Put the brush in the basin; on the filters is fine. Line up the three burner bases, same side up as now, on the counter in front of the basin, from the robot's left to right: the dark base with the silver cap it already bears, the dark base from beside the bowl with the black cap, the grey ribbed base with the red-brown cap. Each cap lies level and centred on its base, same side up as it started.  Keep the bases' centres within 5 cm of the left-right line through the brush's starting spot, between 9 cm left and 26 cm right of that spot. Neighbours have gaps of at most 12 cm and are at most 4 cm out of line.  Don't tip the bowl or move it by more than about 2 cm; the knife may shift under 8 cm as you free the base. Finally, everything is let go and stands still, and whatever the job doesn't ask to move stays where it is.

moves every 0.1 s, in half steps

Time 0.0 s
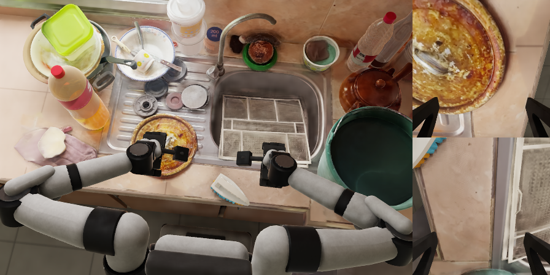C570 R550784322501600500511499599089e599697263 L460784331500600503490503401089e401697283

R485486491503508510500 L519500514500506504500
R472470481508518519500 L541500526503512506500
R461464468511528529490 L573500545505522508500
R458468456511534533490e499444448 L590502556505528512500
R455476452511534535488 L603498565507532513500e587510588
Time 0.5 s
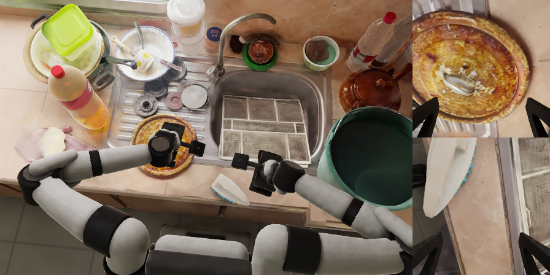C570 R538777314477597510531498595077e600691255 L473785341493600506475504403089e410702296

R454476462515534533493 L609496564507534513500e596504581
R459490468519534530489 L611494568507536513500
R445506453515534535493 L611496568507534513500
R454512462515530531492 L603506567507536513500
R461516466511526527500 L599512571507538515500
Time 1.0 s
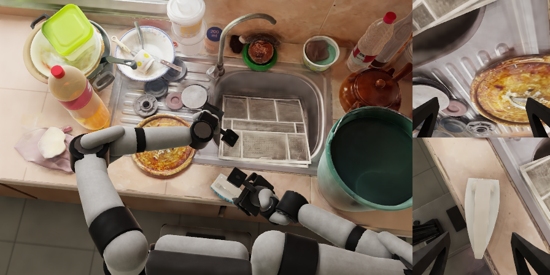C570 R525777304455583532557499582061e598685245 L498786360483597516447505415089e434704312

R480510482505514516500 L564530580508540517500
R497506488500504504500 L538546585508542519500
R504500502 L501552570505532516500
Re490486505 L481552550503524510500
Re491486507 L488528523502514504500
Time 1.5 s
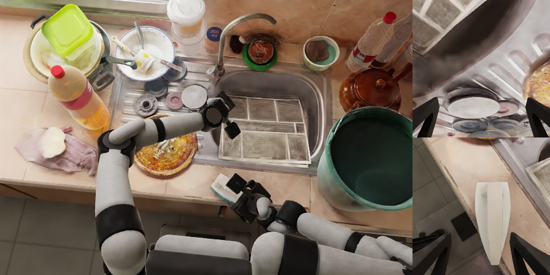C570 R523779301453581535561502579060e597685244 L501795377476593526425499434089e446709316

R505496512 L497510506
L508502497
R499506490 L506502497
R499504492 L506502499
L506502499
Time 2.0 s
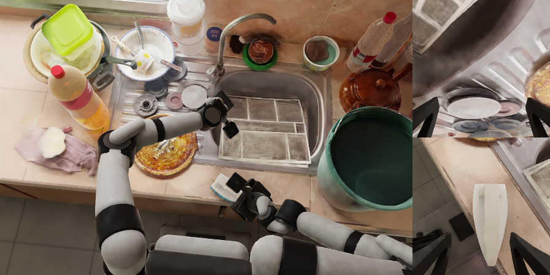C570 R523778302453581536560500580060e597684244 L501796378476593527424500435089e446710316

R504502502 L504502498
hold
hold
hold
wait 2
L502510516500490500500
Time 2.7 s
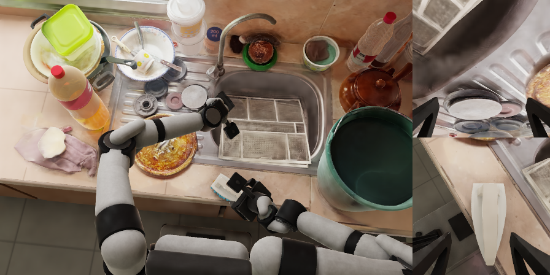C570 R523778302453581536560500580060e597684244 L502796377477593527424500435089e447710316

L503522532500480500500
L506530542498474500500
L510530541498474500500
L505526530498480500500
L500520518496488500500
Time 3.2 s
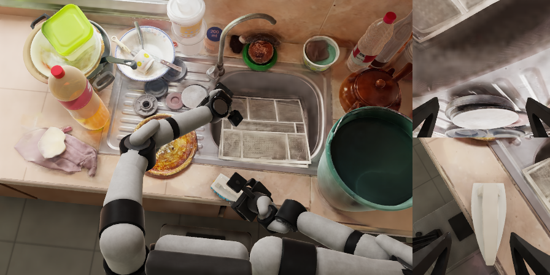C570 R523778302453581536560500580060e597684244 L502803388472593523438501422089e458717317

L487516515496494500500
L481512516
L487508507
L498502502
hold
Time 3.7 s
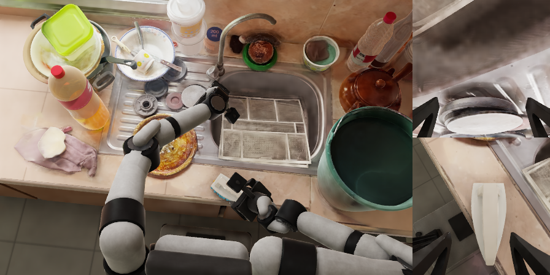C570 R523778302453581536560500580060e597684244 L499805390471593521440499420089e460719317

hold
hold
hold
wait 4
R501522514 L489502509
R504542526498498500500 L479506516
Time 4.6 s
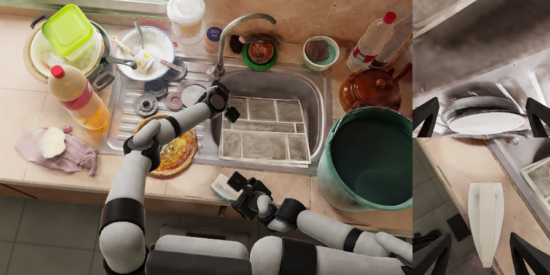C570 R524779303454581536561499579060e597685246 L499805391471593521439499420089e460719317

R502548520 L475508516
R495542509 L483510510
R494540503 L487508507
R496538500e495520535 L487506507
R496522498e494506525 L487506507
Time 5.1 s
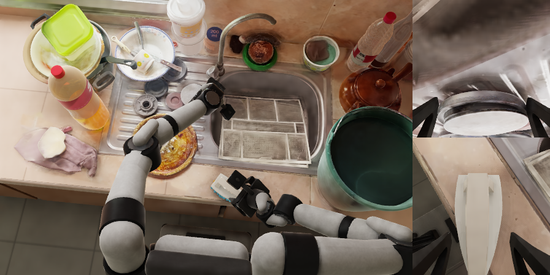C570 R524792306453582534560501580060e598692256 L495806394471593521440500420089e460719317

R498506500 L487506507
R497494508 L490506503500500500489
L494506499500500500489
L498506498500500500490
L500506496
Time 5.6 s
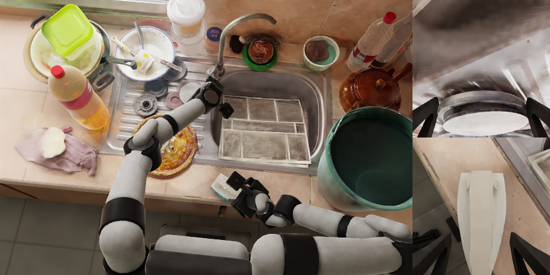C570 R524792306453581534560501580060e597692257 L494806395472593522440500420089e461719317

L498506496
R500498502502498498460 L498506496
R500500502500498498460 L500504498
R500498500500500500460 L500504498
R500500500500500500475 L500504498
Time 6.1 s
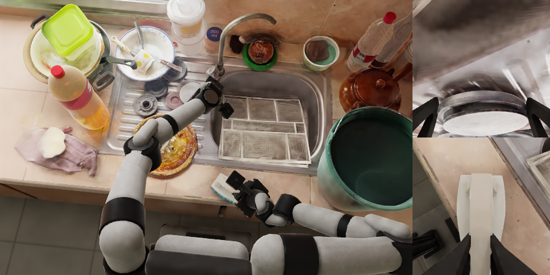C570 R524791307453581534560501580017e597692257 L494806395472593522439500420089e460719317

R500500498500500500484 L500504498
R502500498500500500484 L500504498
R502500500500500500484 L500504498
R503478506 L500496498
R505458514 L500490498
R505464512 L498490498
R507462515 L500476498
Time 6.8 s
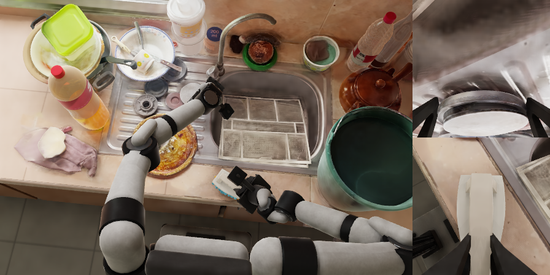C570 R525786309453581535559499580017e597688254 L494806395472594522439501421089e460719317

R507452513 L504460498
R503460514 L502456502
R503484506 L499456510
Re492488505 L495466509
R500502496e492486505 L496472504
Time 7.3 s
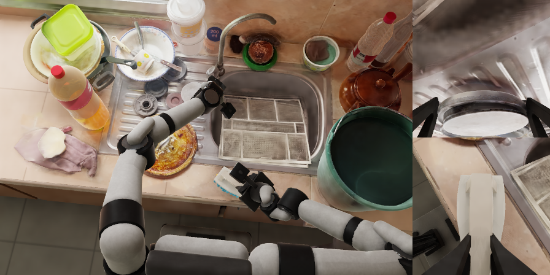C570 R526780309453582534560501580017e596684251 L496802393473594522439501421089e457717317

R499496506 L498472504
R497492510 L499470506
R498502496 L499470506
R497502494 L497474506
L497480506
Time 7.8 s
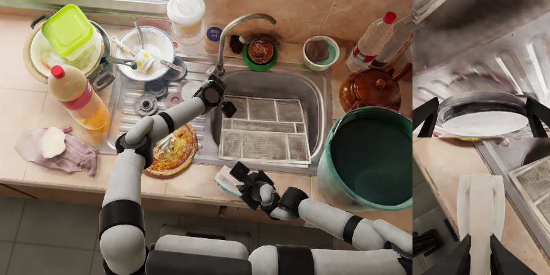C570 R526780310453581535560500580017e596683251 L496799393473594522439501421089e456715317

L497482506
L497482506
L497482506
L497484506
L498488504
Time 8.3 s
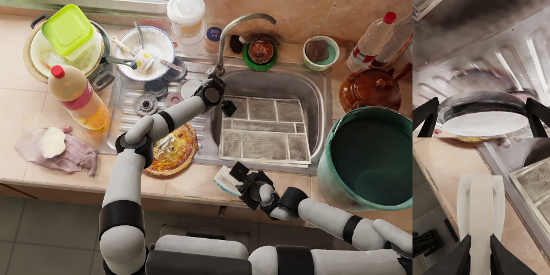C570 R526780310453581535559500580017e595683251 L496798393472594522439500421089e456715317

L498494502
hold
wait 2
R509498527500506500490 L498494476500504500490
R515494553500510500490 L496492454500508500490
R527488590502516498490 L487486427500512500490
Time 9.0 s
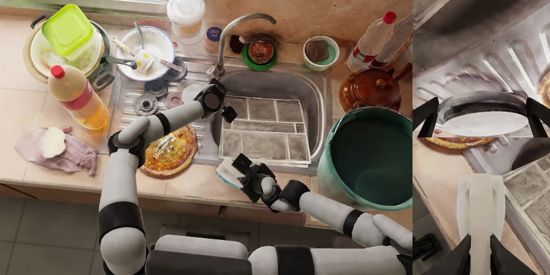C570 R527779316454581537563500578017e595683253 L497797388473594522436500423089e452713317

R532490601500522498490 L478482414500514500490
R537490615500524498490 L478478396502518500490
R537492615498524500490 L483476387504518500490
R535490617498524500490 L497480380502520498490
R532482628504524500490 L514486372500524498490
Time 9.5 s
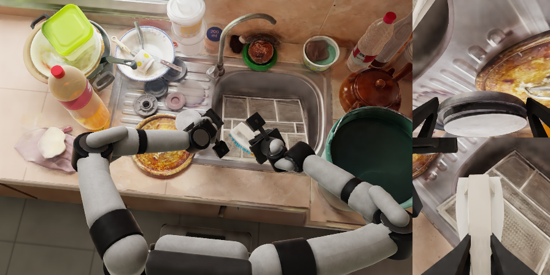C570 R537776345462581545578501563017e594687266 L492792360475593526426499433089e434702311

R534486621502524498490 L533490376502524498490
R535496613498524498490 L540488390504522498490
R533514613498526498490 L550492393504522498490
R529528614498526500490 L564496388502524498490
R518574589478516502490 L566504393502524496490
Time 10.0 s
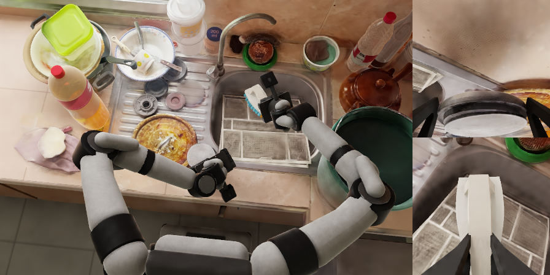C570 R548776380476582552591501542017e585696285 L503792325481593530413499450089e439699311

R512606565458504504490 L559510404502522498490
R500618540458498504490 L542530430502514498490
R488614525466498505490 L533544447500510498490
R481590512476496504490 L521548468
R485566507484498502490 L514544483
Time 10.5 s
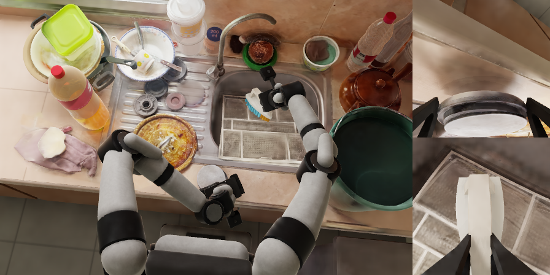C570 R551800389474592528591514539017e565710304 L509800311483593532409497458089e450706314

R491546507490500501490 L513532493
R493540507 L512526497
R492540505e467526513 L510514499
R494544503e465526513 L510508499
R496530498 L506506497
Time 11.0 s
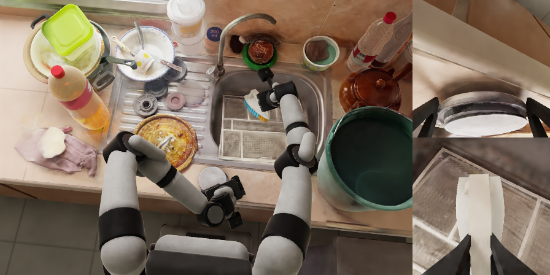C570 R551808392474593526591515538017e555715308 L510804311484593533409499458088e452710314

R493516495 L506506497
R496506496 L504506498
R498504498 L504506498
L504506498
R498504498 L502504498
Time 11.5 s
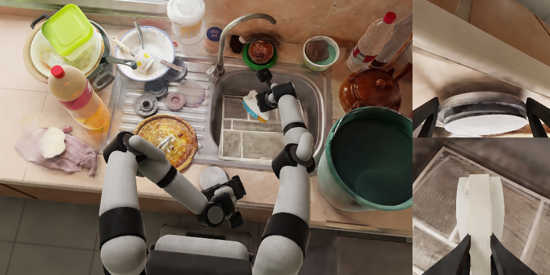C570 R550809392474593525591515539017e553716309 L511804311485593533409500458088e452710314

R502504498 L502504498
R502504498 L500504496
R502502498 L502504496
R502502498 L502504498
L500504496
L500504496
L500504496
L500504498
L500508496
L500512496
R500502498500500500534 L500510496498500500514
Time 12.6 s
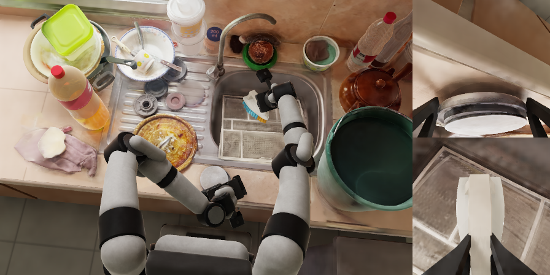C570 R550809392474593525591515539017e553716309 L512804311485593534409501458088e452710314

R502502498500500500534 L495510494
R500500500500500500528 L500500500500500500500
R500500500500500500508 L500500500
L502496502
hold
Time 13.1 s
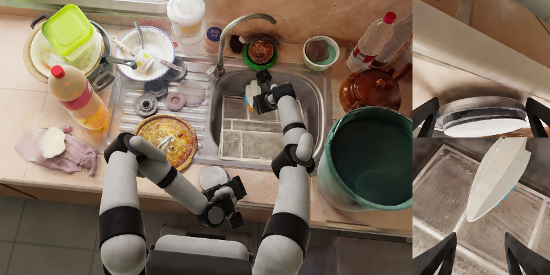C570 R550810391473593525591516539049e553716309 L511805311485593533409500459089e452711314

hold
hold
R500474496 L507488487
R499448492 L513480473
R509408491 L510454477
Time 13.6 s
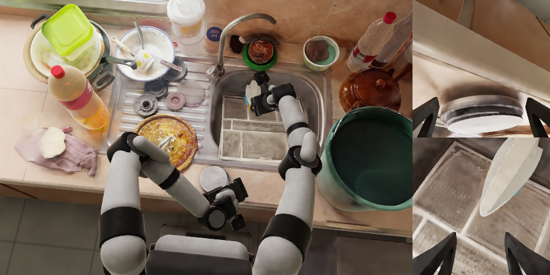C570 R547808389471593523590518539049e557714307 L512803309485593534409501458089e454711315

R521378492 L501432494498504500500
R536372479 L466432543496508500500
R547378467 L435444576494510501500
R560386458 L403470604496506500493
R566392454 L402486610496508500493
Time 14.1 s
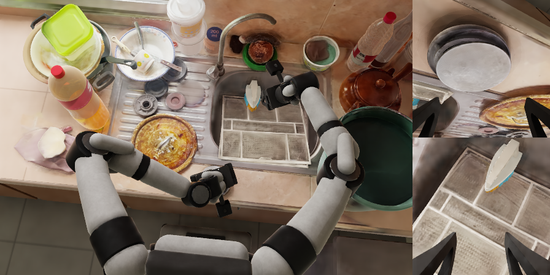C570 R554777381472593524590517540049e575696296 L502790320490595530405500469085e434695308

R558410458 L400496610494508501492
R549426465e538460452 L400494616496506498500
R524460480e522482474 L402494612496508498495
R508484495 L404494608496510498500
L408494607496510498495
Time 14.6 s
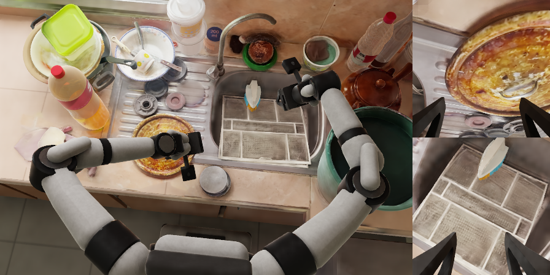C570 R562765375473593526591516538049e582688288 L481791344493597525402499479076e419688299

L410492607496510498500
L411496605494512499494
L409502601494512499500
L411514599494512499500
L424524594492514497500
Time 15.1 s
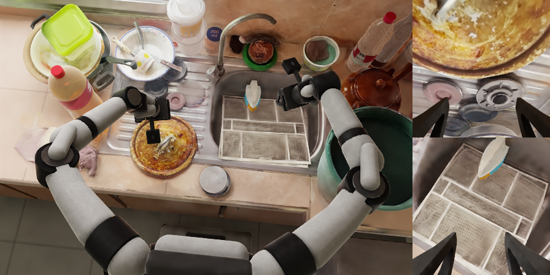C570 R562765375473593525591516538049e582688288 L453790375497598521401499490069e421692302

L439534574492512499500
L455538554494510499500
L486526523494506497500
L506512503
L512502497
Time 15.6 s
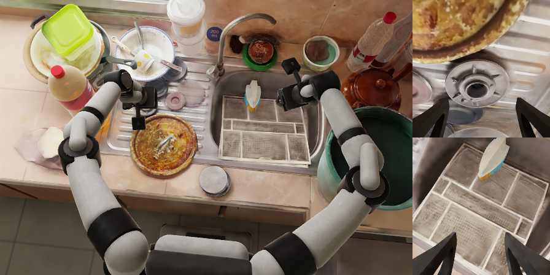C570 R562765375473593525591516539049e582688288 L444795385498598517400499495069e429701310

L508500499
L504500500
L504500500
L504500500
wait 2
L503514512
L504530524
L504538518
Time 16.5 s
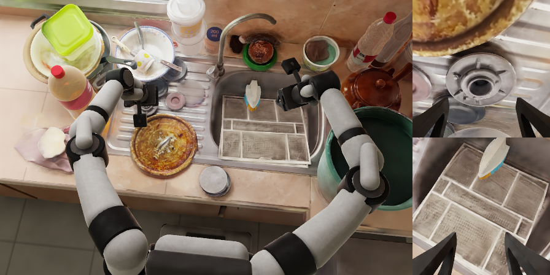C570 R562765375473593525591516539049e582688288 L445797388500598518400501494069e431703312

L505536506
L502528502
L498524502
L498516500502502502492
L496506500502502502492
